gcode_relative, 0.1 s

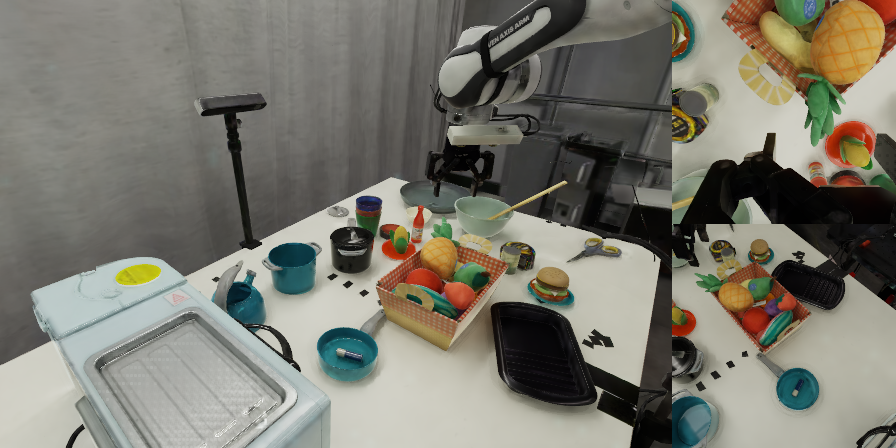R 664 -275 219, 0 0 -100, 74 67 0, 82. Camera 355 531 563, 57 -69 -46, -77 -64 1

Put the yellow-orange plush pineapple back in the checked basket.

G91 G1 X-0.7 Y0.1 Z1.6 A-0.2 B0.1 C0.2 S88.2
